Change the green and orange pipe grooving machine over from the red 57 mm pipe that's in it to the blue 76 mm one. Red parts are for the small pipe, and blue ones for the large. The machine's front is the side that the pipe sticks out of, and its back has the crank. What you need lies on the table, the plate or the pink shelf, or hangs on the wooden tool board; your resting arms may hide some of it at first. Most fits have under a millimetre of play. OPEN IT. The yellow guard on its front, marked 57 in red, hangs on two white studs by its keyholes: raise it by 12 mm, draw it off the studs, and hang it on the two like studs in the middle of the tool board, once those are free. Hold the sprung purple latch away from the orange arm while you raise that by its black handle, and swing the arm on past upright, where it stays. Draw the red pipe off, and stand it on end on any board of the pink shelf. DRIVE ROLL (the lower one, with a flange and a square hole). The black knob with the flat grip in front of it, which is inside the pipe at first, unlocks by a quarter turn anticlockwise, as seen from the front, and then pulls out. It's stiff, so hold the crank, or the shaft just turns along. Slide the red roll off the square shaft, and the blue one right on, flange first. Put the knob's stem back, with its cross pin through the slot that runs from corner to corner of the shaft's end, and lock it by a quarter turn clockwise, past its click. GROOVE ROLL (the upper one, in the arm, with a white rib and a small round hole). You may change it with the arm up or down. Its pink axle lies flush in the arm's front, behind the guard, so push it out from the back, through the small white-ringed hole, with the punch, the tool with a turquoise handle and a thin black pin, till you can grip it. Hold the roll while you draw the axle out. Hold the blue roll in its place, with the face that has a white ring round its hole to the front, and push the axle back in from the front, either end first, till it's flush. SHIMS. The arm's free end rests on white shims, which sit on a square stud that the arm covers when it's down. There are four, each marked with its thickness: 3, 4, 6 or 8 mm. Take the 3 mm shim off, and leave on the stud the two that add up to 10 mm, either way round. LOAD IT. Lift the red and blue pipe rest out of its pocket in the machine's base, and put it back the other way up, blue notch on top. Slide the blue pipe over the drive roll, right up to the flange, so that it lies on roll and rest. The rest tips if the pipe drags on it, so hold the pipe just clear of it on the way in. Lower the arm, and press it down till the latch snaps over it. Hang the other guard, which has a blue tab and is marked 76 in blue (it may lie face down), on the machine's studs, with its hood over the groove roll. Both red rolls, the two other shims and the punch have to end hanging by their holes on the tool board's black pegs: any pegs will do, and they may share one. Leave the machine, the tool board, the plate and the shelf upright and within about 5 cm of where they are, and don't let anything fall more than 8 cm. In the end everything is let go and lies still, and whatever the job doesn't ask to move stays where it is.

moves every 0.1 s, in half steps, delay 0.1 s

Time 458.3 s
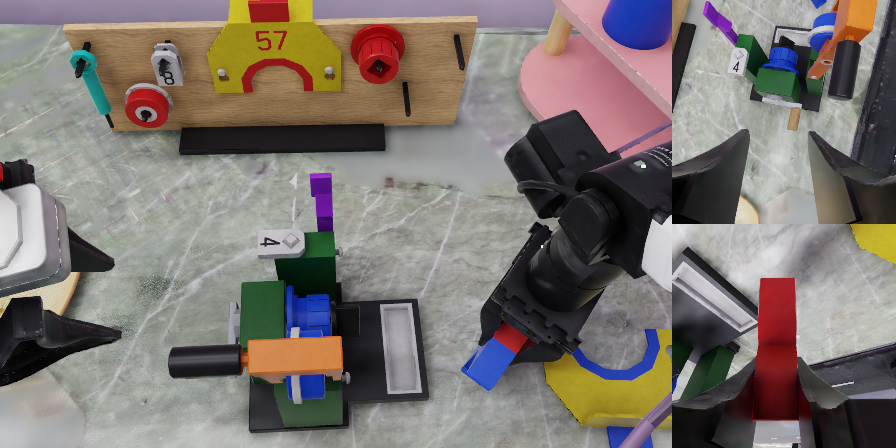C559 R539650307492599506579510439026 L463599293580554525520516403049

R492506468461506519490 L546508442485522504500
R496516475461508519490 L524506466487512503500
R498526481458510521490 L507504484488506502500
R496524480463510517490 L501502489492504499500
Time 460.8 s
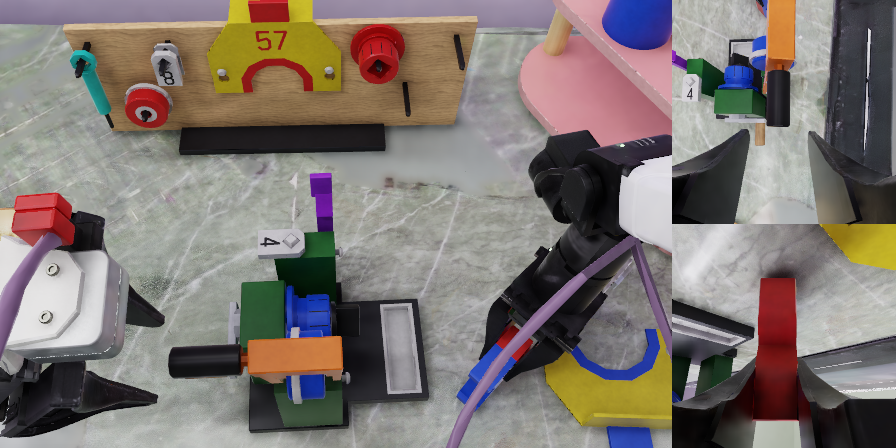C559 R541662306479596479571501430026 L471600284582557509504509400049

hold
hold
hold
R501498502502500499529
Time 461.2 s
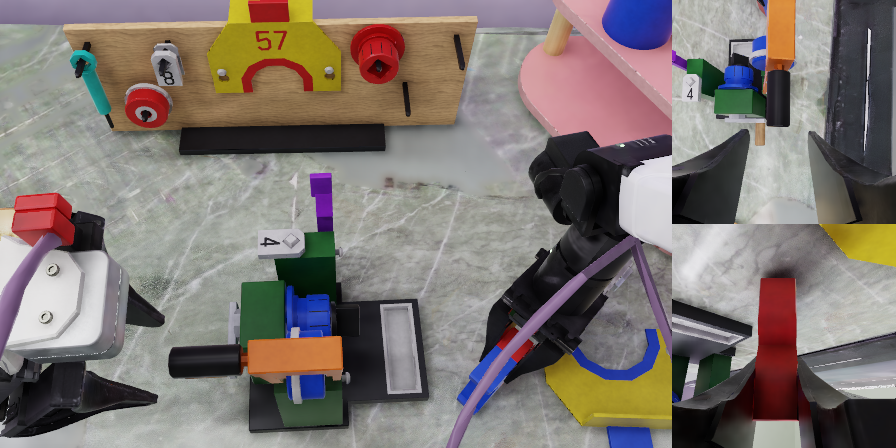C559 R541662305479595479571500429026 L471600284582557509504509400049

R501498502503500500529
R501498502503500500525
R501498504
R501498504
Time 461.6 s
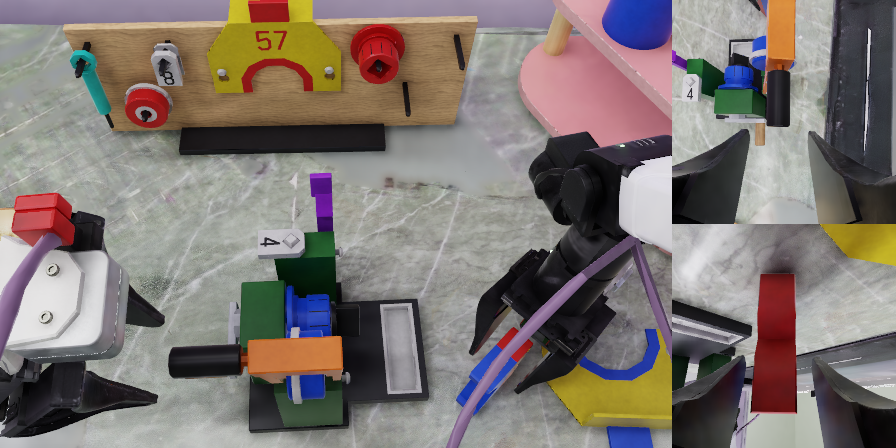C559 R541662305479595478571500429054 L471600284582557509504509400049

R501498504
R501498504
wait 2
R509474498499498498500
R516450495497496497500
R520432499
R522420508500494497500
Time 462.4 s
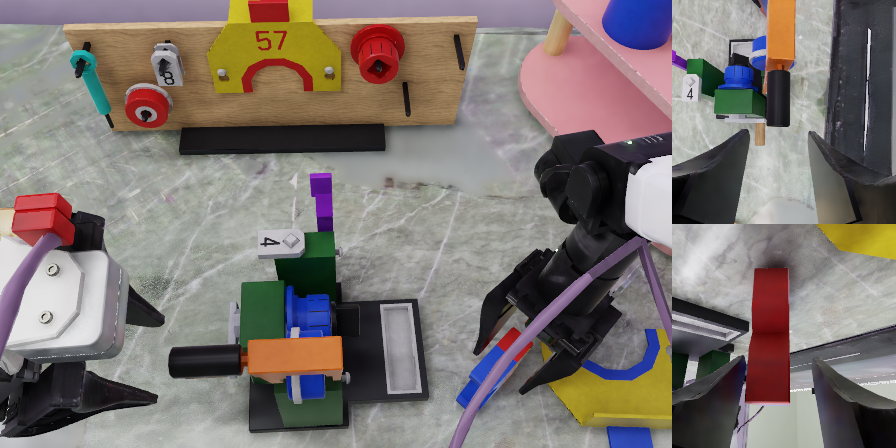C559 R542659305479595477570499428054 L471600284582557509504509400049

R527422514506484498500
R533428512510474497500
R533442509516460497500
R532452508524452498500
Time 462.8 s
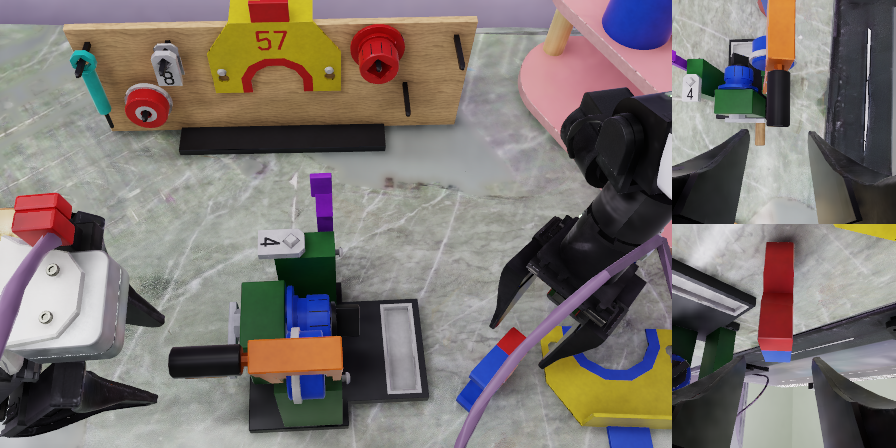C559 R545649308478596481573503431054 L471600284582557509504509400049

R525462503526444497500
R522468502527440499500
R521470504526438497500
R518474503526436497500
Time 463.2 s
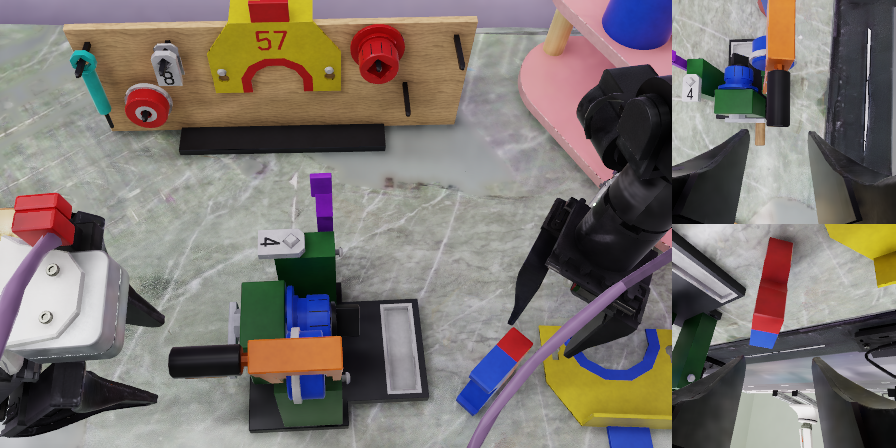C559 R547644308481597486584509447054 L471600284582557509504509400049

R517478505525436496500
R514480504523436494500
R509484505521434494500
R508488507519434492500
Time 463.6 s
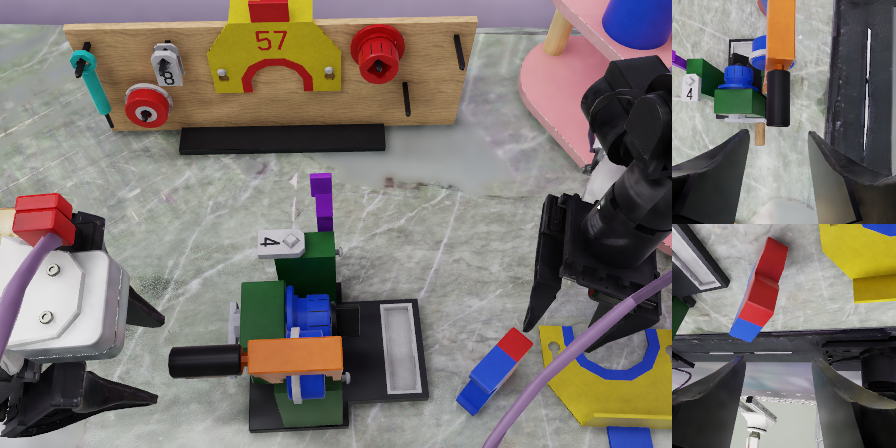C559 R550642307484598491596513474054 L471600284581557509504509400049

R506490508517434492500
R506490508517434492500
R505490509517434492500
R503492510515434493500
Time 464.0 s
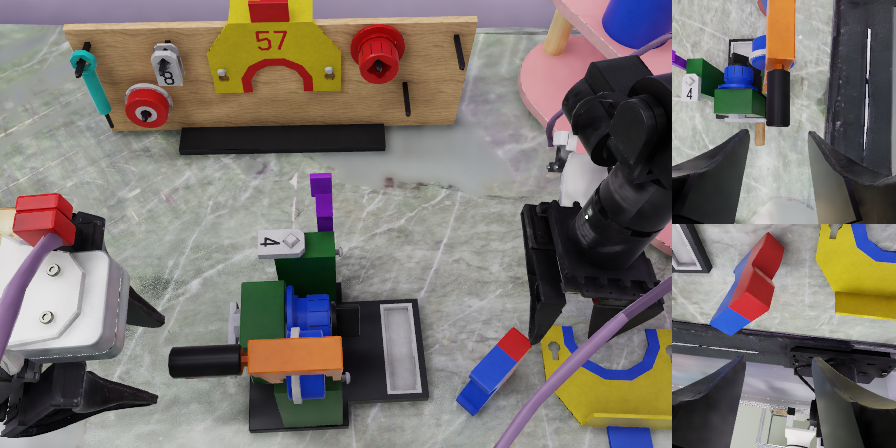C559 R550642306488599492599512502054 L471600284581557509504509400049

R500492510513434494500
R497492513513434494500
R493492511512438496500
R489490512512442498500
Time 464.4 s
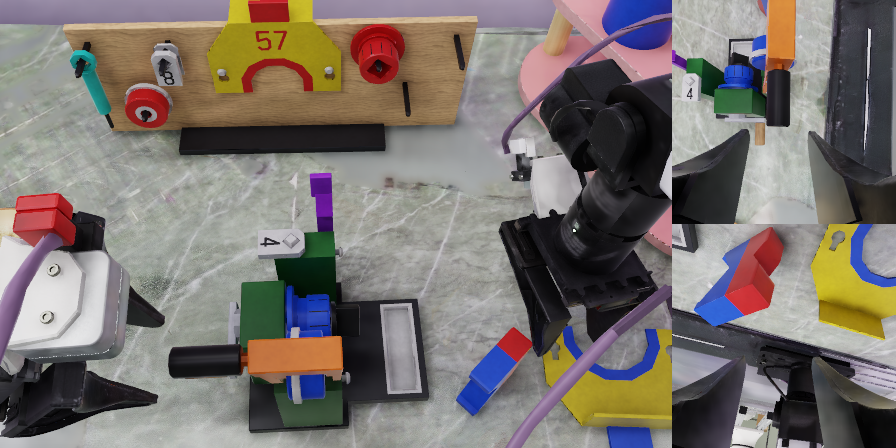C559 R550642306491599493596511526054 L471600284581557509504509400049

R490490513509458498500
R493490513509472498500
R496490514507482499500
R496490514506488498500
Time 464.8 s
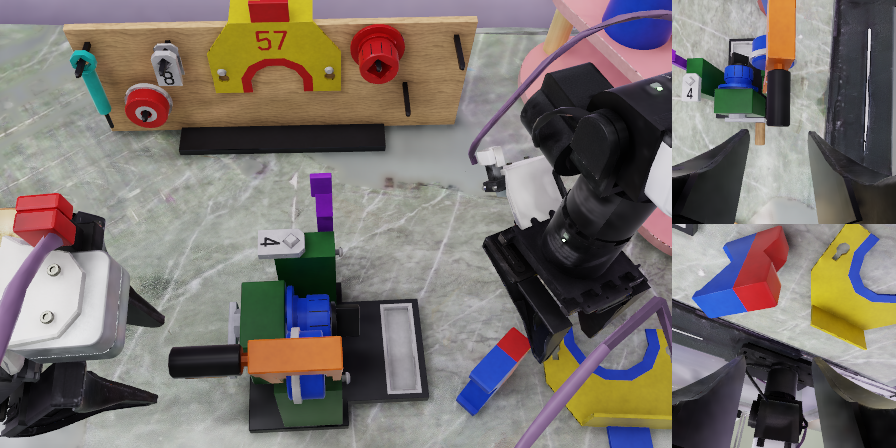C559 R549642305492599493589510544054 L471600284581557509504509400049

R496490514506490498500
R494490512506490498500
R496492511504492499500
R497498505502494499500
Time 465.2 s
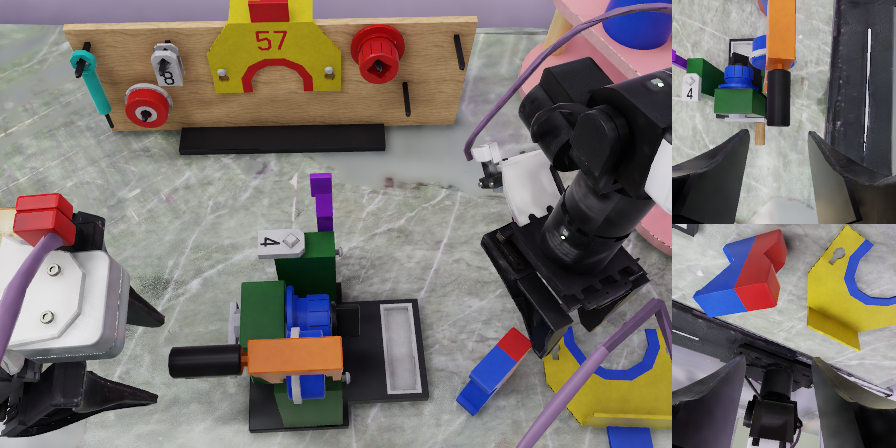C559 R549641306492600495587509548054 L471600284581557509504509401049

hold
hold
hold
hold
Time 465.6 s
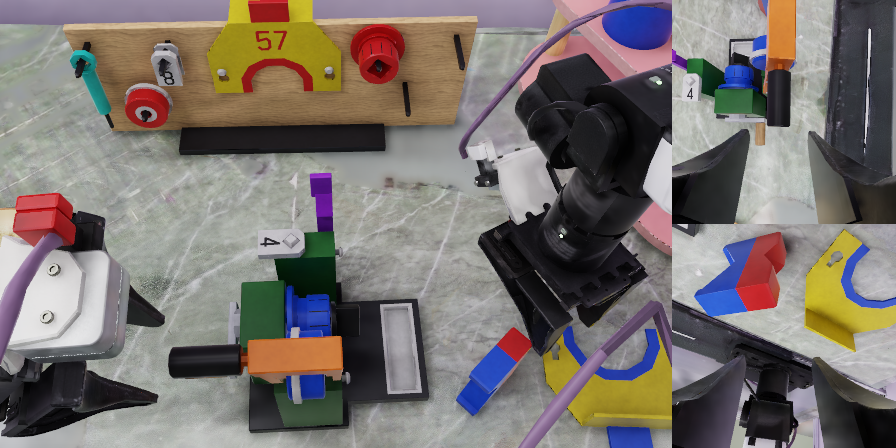C559 R549640307493600496586508550054 L471600284581557509504509401049

hold
R503504503502484499500
R505502506505468496500
R505500506506452495500
R505500506507444497500
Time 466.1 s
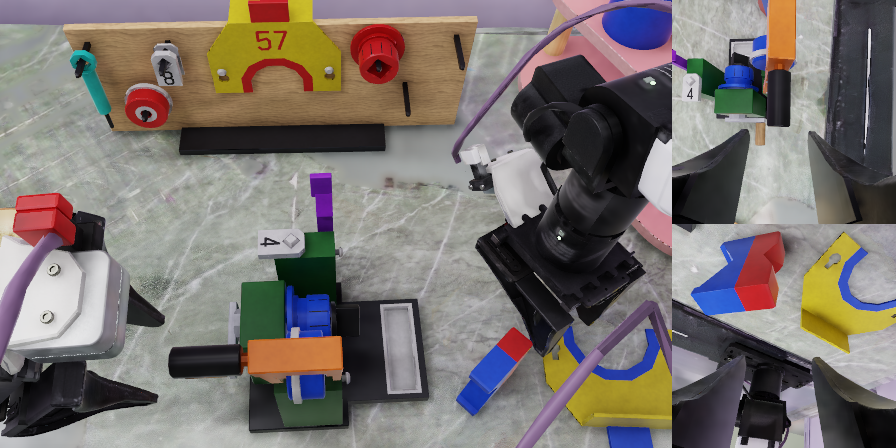C559 R549641307494600496582507556054 L471600284581557509504509401049

R507500505507442497500
R507500502507440497500
R507500502509440498500
R505500503510438500500
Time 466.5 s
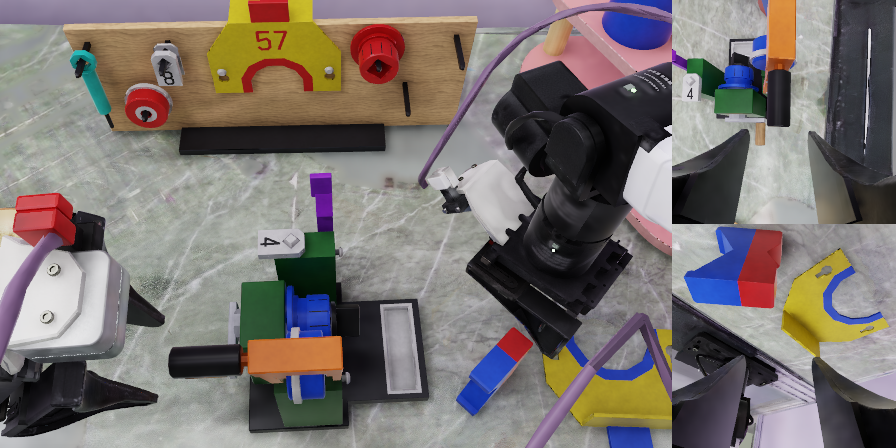C559 R549641307497600497564505577054 L471600284581557509504509401049

R507500502510438500500
R507500502513438500500
R506500501512440498500
R504500502513440500500
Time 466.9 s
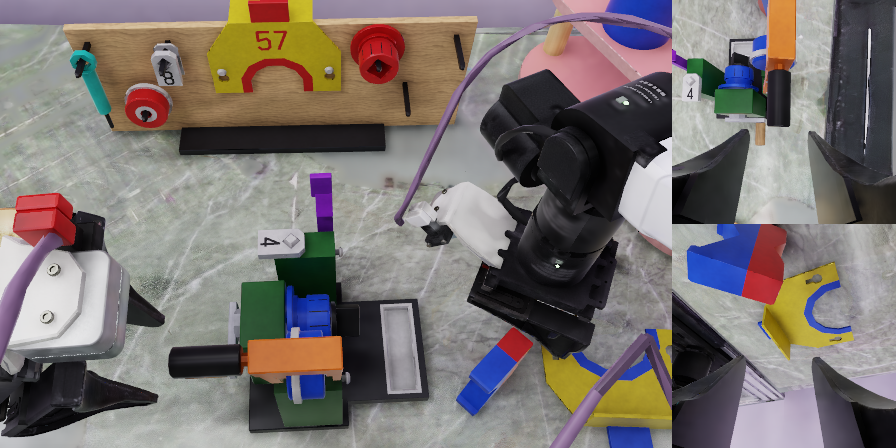C559 R549641307498600498539502592054 L471600284581557509504509401049

R504500502512442498500
R504500502512442498500
R503502500512442498500
R500502500513442497500
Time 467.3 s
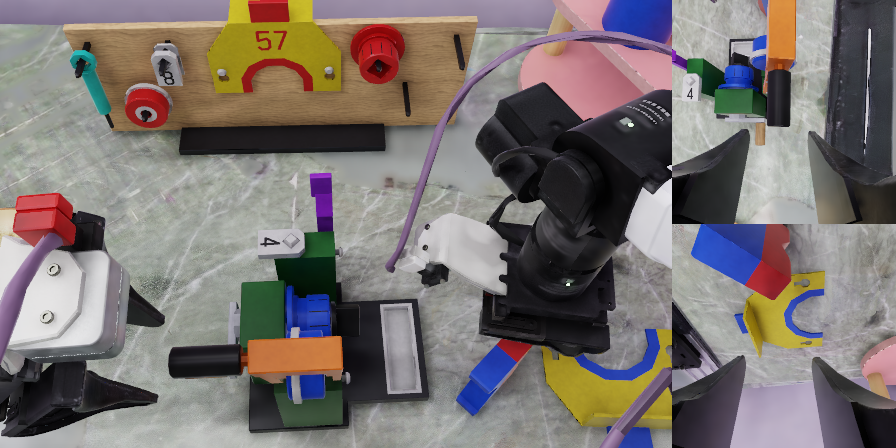C559 R550640307499600502512498599054 L471600284581557509504509401049

R497504500512444496500
R494504499513444494500
R493508501512446493500
R492512499511446491500
